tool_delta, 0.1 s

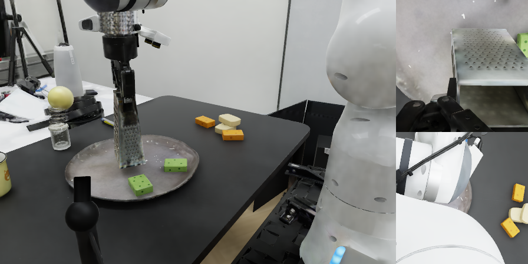R -176 242 724, 0 100 2, 40 2 -92, 69. Camera 427, 0 40 92, 100 -1 0

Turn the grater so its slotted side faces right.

R511494500498500539460
